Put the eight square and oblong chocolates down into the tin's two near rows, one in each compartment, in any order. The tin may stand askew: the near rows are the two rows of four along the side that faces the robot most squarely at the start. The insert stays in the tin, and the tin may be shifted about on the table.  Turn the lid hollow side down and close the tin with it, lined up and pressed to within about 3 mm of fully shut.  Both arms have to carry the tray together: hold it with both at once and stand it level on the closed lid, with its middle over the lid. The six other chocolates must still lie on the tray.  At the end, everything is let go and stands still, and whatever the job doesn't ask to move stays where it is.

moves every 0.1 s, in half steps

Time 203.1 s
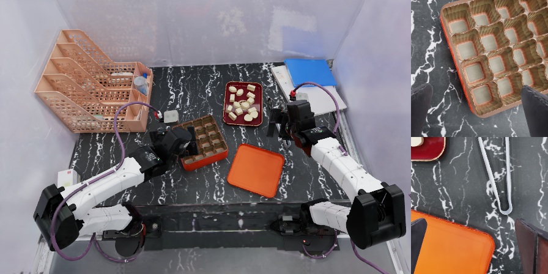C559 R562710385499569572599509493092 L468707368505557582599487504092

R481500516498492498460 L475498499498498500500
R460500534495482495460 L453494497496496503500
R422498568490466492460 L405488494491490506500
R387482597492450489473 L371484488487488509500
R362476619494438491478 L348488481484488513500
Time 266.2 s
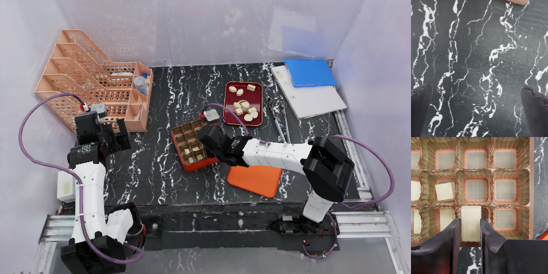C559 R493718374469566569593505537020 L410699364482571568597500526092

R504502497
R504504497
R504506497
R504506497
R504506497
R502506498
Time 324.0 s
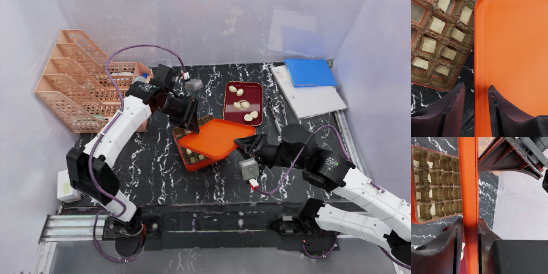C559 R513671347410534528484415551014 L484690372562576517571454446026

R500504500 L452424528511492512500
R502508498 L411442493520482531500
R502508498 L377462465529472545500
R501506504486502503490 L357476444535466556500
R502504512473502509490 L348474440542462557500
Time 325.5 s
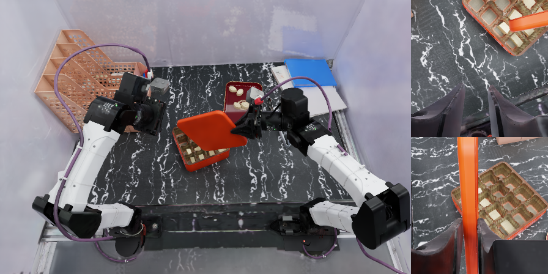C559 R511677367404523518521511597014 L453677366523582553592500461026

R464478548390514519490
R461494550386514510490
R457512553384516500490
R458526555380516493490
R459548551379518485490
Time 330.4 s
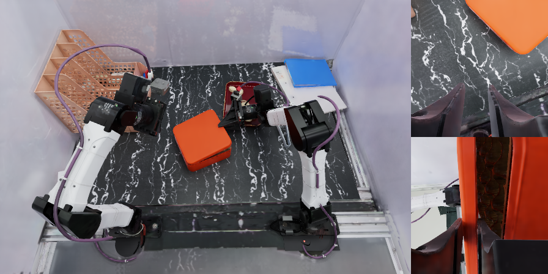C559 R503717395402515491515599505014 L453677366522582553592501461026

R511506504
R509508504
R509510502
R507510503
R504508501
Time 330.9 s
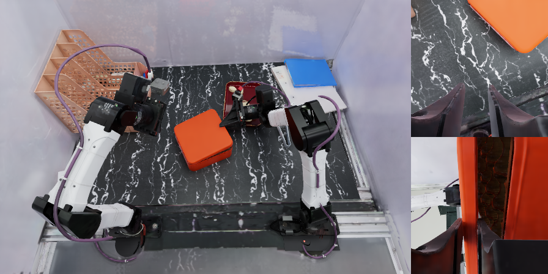C559 R504717395401514492514599506014 L453677366522582553592501461026

R500506502
R498506502
R498504502
R498504502
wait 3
R498502502502502498514
R498502502502502498507
R498502502502502500506
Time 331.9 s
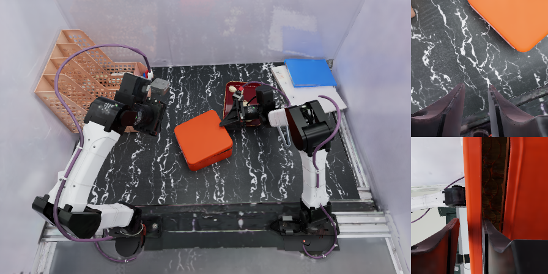C559 R504718395401515493514599506022 L453677366522582553592501461026

hold
hold
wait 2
R508506500
R515512505
R531512510 L514512522501496496500
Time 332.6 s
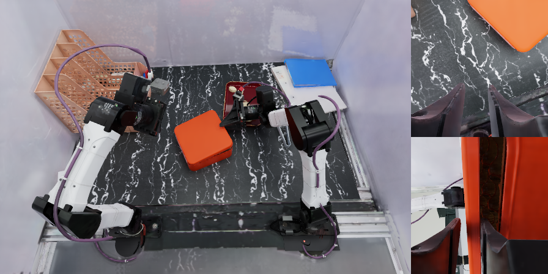C559 R505719396401515494515599506021 L453677366522582553592501461026

R544512518 L531526543505494493500
R555498520 L553546575508490488500
R559484521498494502500 L575560602511486484500
R562464527502496498500 L590568629516480479500
R567454528503498493500 L597566644521476473500
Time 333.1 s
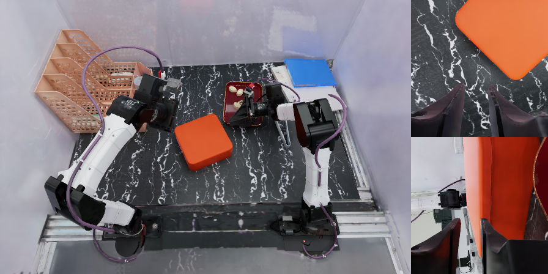C559 R515719403402518499518598507021 L463689377524580554593496464026

R572464533506510476500 L601562654525474471500
R575474538508520460500 L602558659529472470500
R581484549513534440500 L604556659530472468500
R588478564520540427500 L604556659530472468500
R595472577527546419500 L604556655528472468500
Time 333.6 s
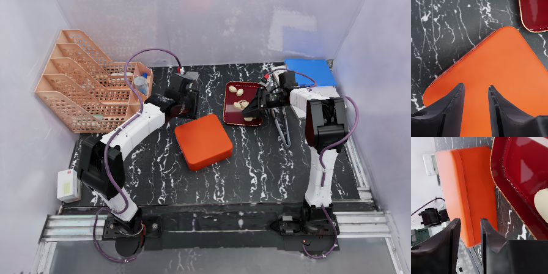C559 R529719413411544516545589507021 L481707402527572564596486475026

R601474588532548414500 L602552657528472468500
R605494590530552413500 L604540659532472467500
R610510593529554411500 L607522665536472464500
R607520589527552417500 L596510650534474467500
R602518586527548421500 L585504634531476470500
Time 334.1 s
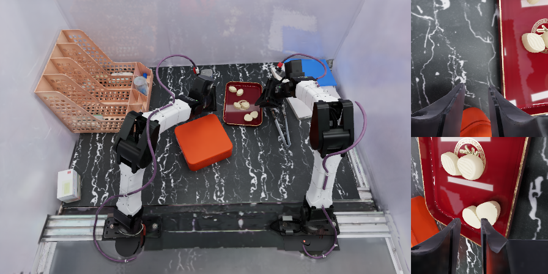C559 R547725427451575544583556497021 L498724426527563573596476486026

R580502576529538437500 L568498611528480474500
R558492570527528450500 L557494593524482477500
R533482555524518467500 L537484566519486482500
R518478541519510480500 L523476544514488487500
R508478533514504489500 L512470528512492489500
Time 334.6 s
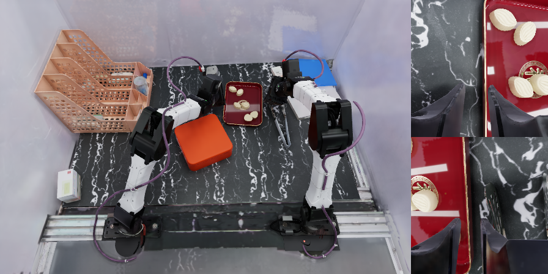C559 R556728433477580555593535488021 L506729437526555579595469490026

R501478526511500494500 L511468524511492492500
R498478523509500496500 L510472520511494494500
R496478523509498496500 L508474519509494494500
R496480521509498496500 L507478517507496495500
R494484513508498498500 L504488511506498497500
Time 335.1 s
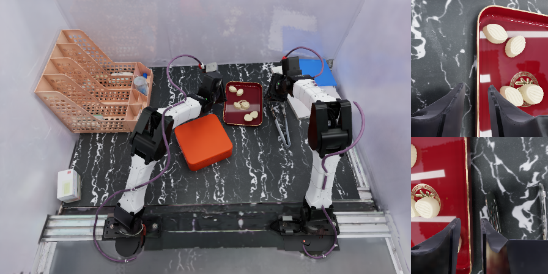C559 R557725436479578558594533490021 L507724440526551582594467491026

R495494505 L501498506
L500508500
L500510498
L499508496
L499504496
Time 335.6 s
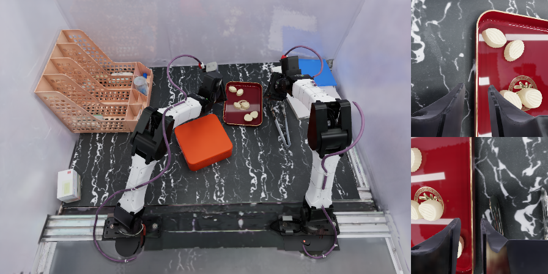C559 R556725437479577560594533491021 L507725441526550583594467491026

hold
hold
R501502496
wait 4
R502502498
hold
hold
hold
R500500482
R499498465
R497496456
R495476462506502501500
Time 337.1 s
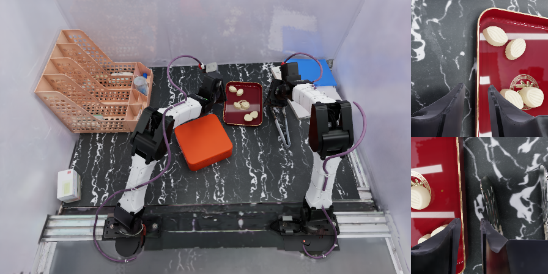C559 R557729430479581555594532489021 L507725440526551582594467491026

R491462487511500502500
R492464502511502502500
R494472509509502502500
R495480507506502501500
R495480505
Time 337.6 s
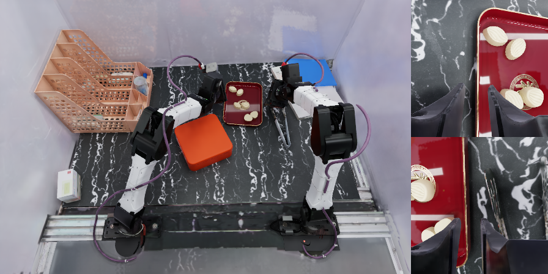C559 R556727429479579558594532490021 L507725440526551582594467491026

R495482505
R494482503
R496484503
R498488502
R498494502
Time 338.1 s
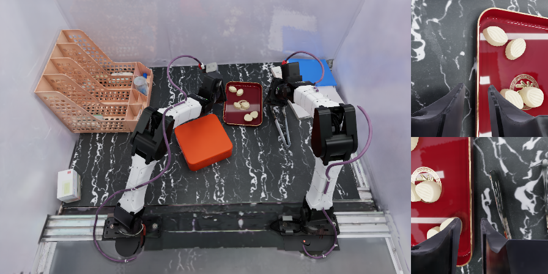C559 R556724429479577560594533490021 L507725440526551582594467491026

hold
hold
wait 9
R494518499496498501500 L504512499498500500500
R488532500494498499500 L510526500496502503500
R484544499490496500500 L516538499494502503500
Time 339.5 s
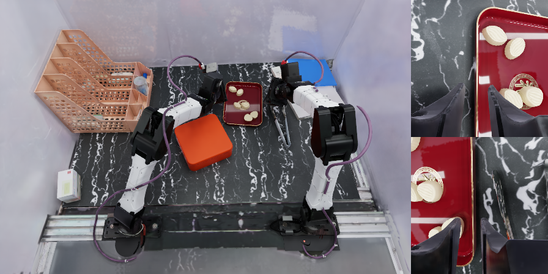C559 R555725429479578559594533491021 L508725440526551582594467491026

R482556501488496500500 L518550499493502503500
R484556503488498500500 L518558500493502503500
R487546507492498500500 L517566505491502504500
R488536511494498499500 L516564507493502503500
R486530513 L516558509493502503500
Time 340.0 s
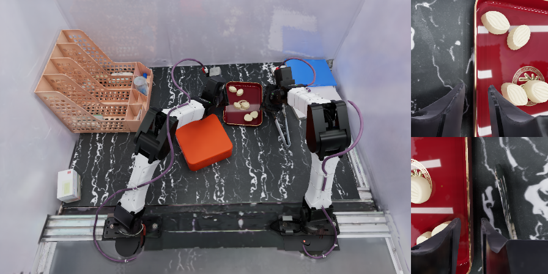C559 R552734428478582553594531490021 L510732438526554580594469490026

R490522512 L514542509
R496514509 L512530510
R498508511 L510524510
R500506510 L506524509
R500506510 L506524509
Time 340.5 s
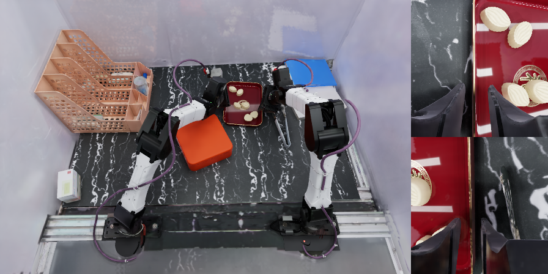C559 R551736428478582552595531491021 L511733438527555579594469490026

R500506510 L506526509
R500506508 L503524507
R502504508 L503518504
R501500504 L500506502
R501496504 L500496502
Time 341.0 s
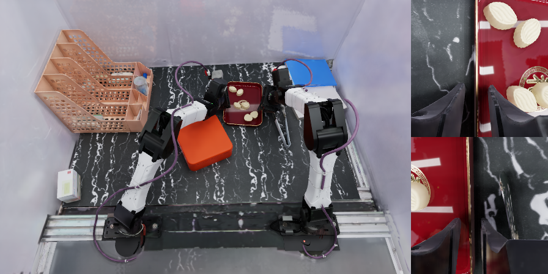C559 R551737429478582552594531490021 L511737439526556578595469490026

L500494502
hold
hold
hold
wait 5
R502502498498500500480 L500498500502498500474
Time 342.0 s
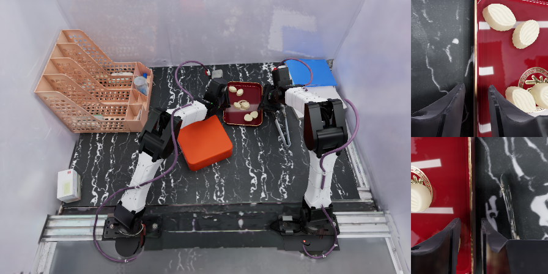C559 R551736430478582553594531490021 L511737439526556578595469490026

R502502498498500500480 L500498500502498500474
R502502498498500500488 L500498500502498500483
hold
hold
hold
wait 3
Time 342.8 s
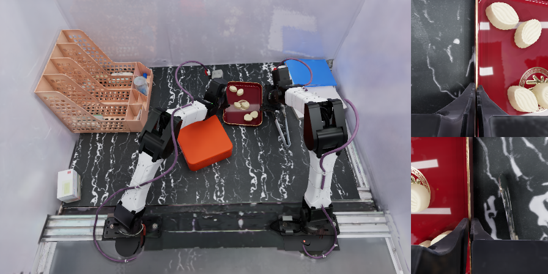C559 R551736430479582553595531490004 L511737440526556579595470490004

hold
R497480496 L500478500
R497460496 L500458500
R497426496 L500422500
R496394499 L498388500
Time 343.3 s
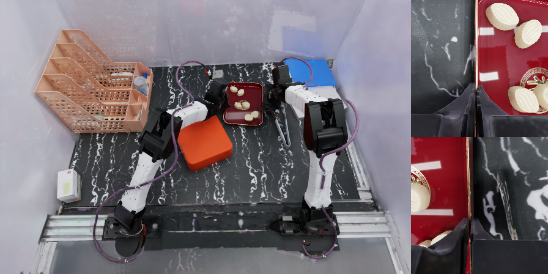C559 R552735429480585550595529489004 L512736439526557578595471490004

R492370500 L494360499
R488352500509498504498 L490340500
R474360481511500504498 L474348483505500495497
R462376463513500504498 L463364465505500495498
R440408434511502504498 L439398437503502495498
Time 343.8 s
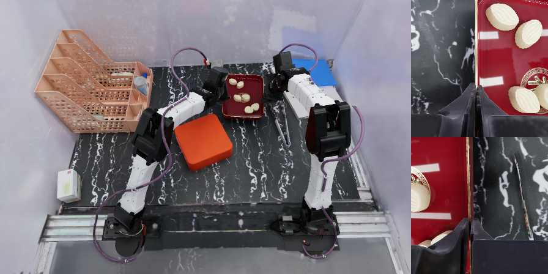C559 R549718426479585548595529489004 L509719436524557578596472491003

R422436415509502504498 L421428418503500495498
R411464401509502504498 L412456405501502494498
R412474403511504504498 L417466406503504493498
R413474409513506504498 L420464414506504491498
R415470417517506503498 L420460422510502490498
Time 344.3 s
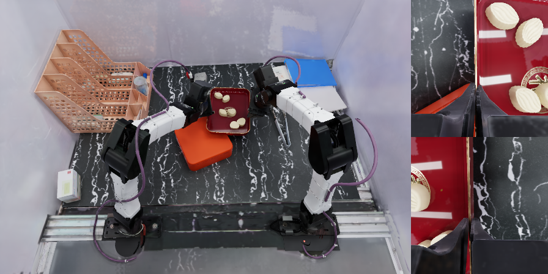C559 R532716405479587545595528490004 L492718413522562576596474493003

R413468419517506505498 L418456424512502489498
R413470419518506507498 L418456424512504489498
R417474418518508507498 L422460425513504491498
R419476418516508507498 L424462425511504492498
R429484428515508505498 L437470437510504490498
